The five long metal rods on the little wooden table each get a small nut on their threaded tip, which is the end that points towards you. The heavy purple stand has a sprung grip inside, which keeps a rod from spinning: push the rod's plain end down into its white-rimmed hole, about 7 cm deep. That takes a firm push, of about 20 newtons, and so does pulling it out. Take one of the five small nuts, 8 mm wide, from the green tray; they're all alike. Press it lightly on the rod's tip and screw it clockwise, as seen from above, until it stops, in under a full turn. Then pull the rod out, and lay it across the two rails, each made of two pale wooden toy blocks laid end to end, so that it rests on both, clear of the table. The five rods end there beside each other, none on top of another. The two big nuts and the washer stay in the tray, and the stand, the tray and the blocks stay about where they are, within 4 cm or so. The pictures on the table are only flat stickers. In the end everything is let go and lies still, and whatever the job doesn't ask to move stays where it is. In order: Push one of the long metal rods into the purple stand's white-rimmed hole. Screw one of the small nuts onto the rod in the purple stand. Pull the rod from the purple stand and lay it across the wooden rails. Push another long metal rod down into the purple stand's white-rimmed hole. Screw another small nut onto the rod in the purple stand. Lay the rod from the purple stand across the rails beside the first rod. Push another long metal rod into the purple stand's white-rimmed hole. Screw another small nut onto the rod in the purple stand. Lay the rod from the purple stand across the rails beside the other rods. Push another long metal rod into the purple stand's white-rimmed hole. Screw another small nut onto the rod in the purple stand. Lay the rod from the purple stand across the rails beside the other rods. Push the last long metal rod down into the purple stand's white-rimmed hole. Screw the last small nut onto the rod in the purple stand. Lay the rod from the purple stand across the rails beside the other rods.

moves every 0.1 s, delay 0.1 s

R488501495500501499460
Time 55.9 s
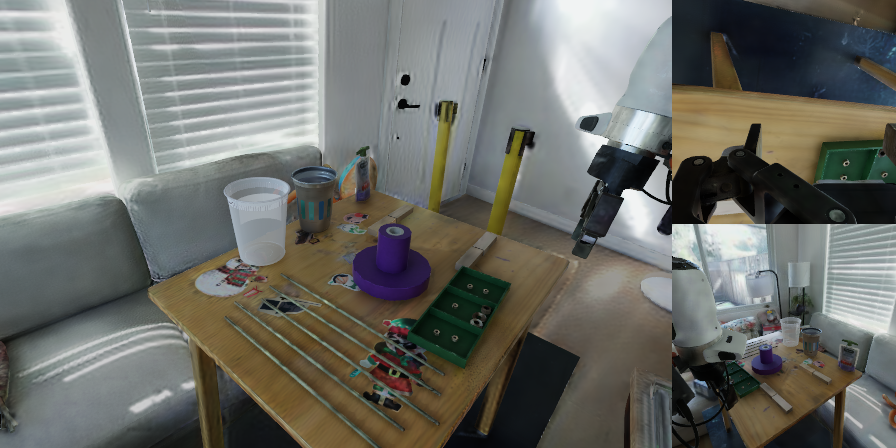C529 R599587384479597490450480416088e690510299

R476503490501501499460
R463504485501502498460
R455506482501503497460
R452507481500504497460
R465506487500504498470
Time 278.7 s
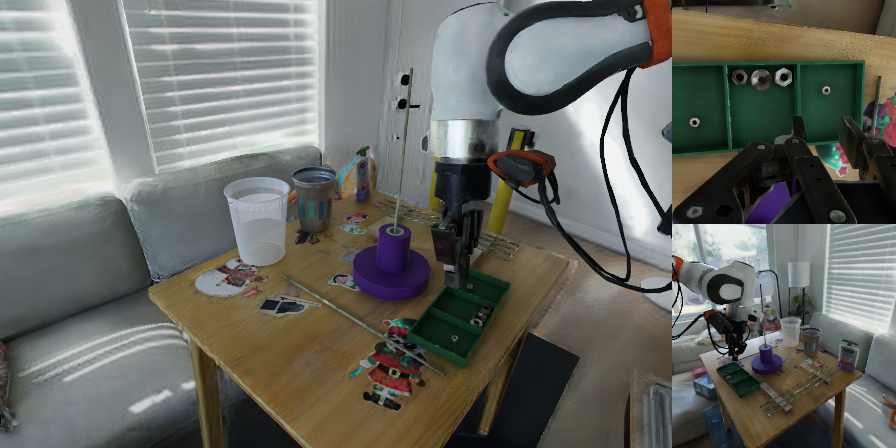C529 R546588363505597477442484420032e649495332

R507515478509491504500
R507514482508493504500
R506514484508494504500
R507512484506496503500
R507511487504498503500
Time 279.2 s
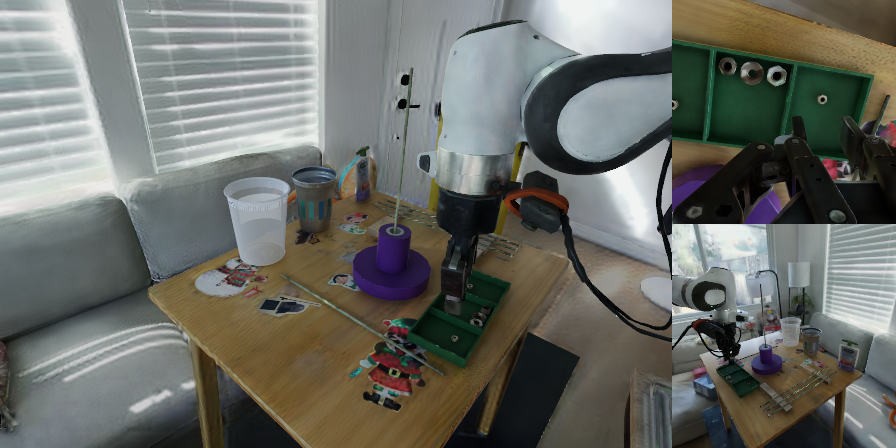C529 R545594357503600494458496410032e654495330

R507510490503499503500
R507510492502500502500
R507510492502500502500
R506510491
R506509491501501502500
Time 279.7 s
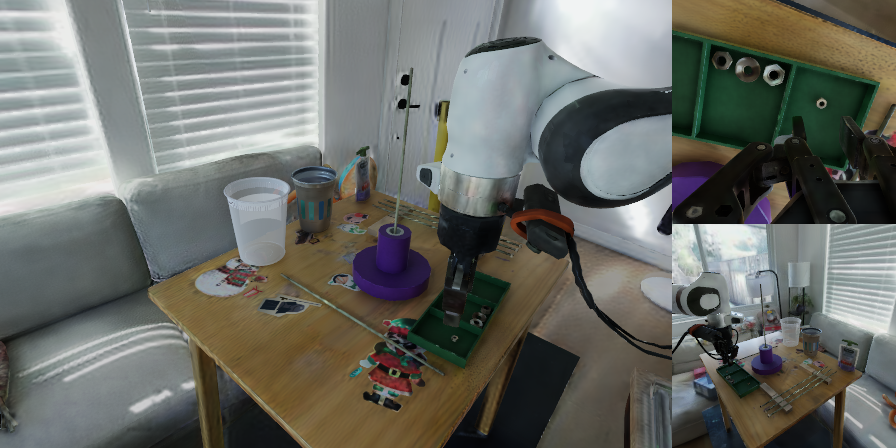C529 R544598356502600500462501407032e655495329

R507507492
R507504493
R508502494498503501500
R508501494498503501500
R508501494498504501500
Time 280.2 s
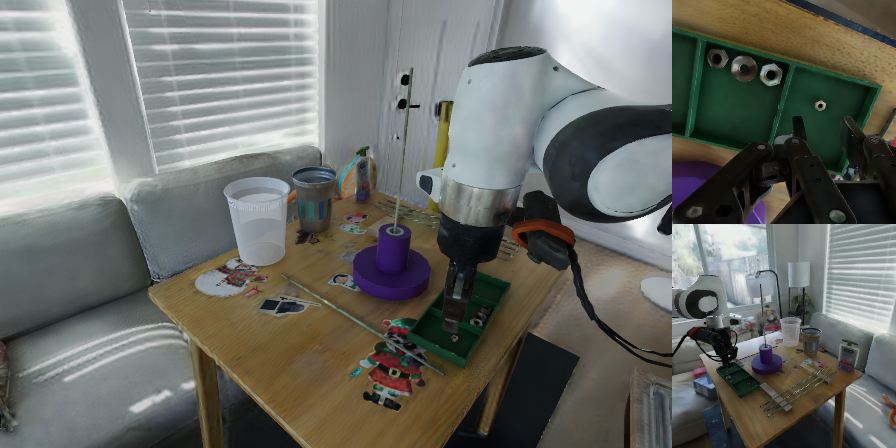C529 R544599355501600502464502407032e655495329

R507501495498503501500
R505500496
R503500498
hold
hold
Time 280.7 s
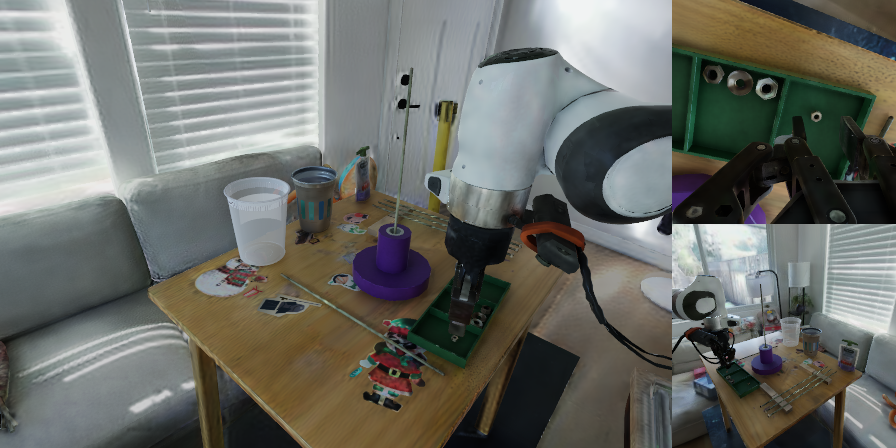C529 R546599354500600500461500408032e657496330

hold
hold
hold
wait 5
R499504500500500500485
R499508500500500500485
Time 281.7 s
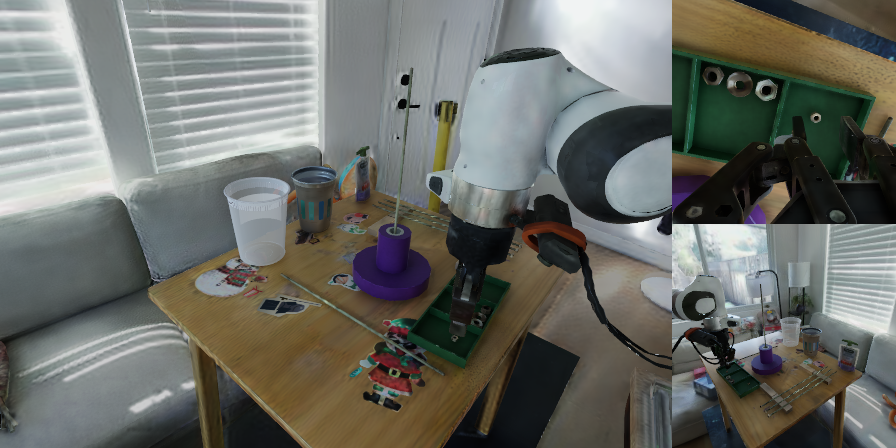C529 R546599354500600500461500408030e658496330

R499511500500500499489
R500513500
R501512500
R501511500
R501511500
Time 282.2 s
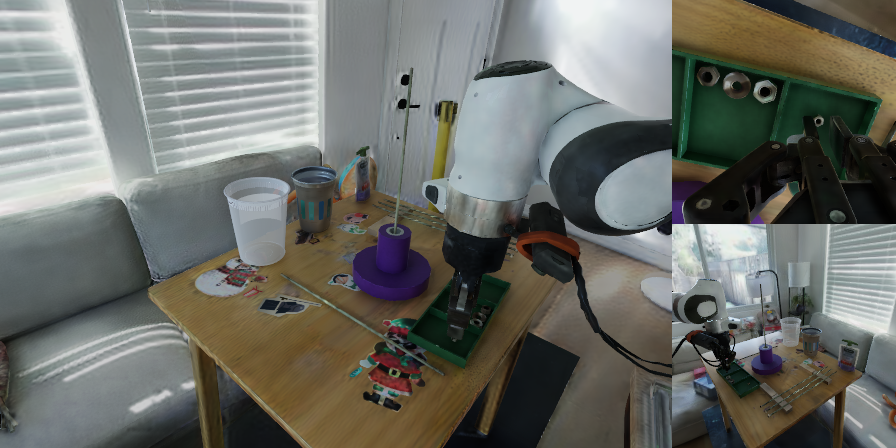C529 R546603354501600500461501408017e655495330

R501508499
R501507499
R501506499
R502504499
R502503499
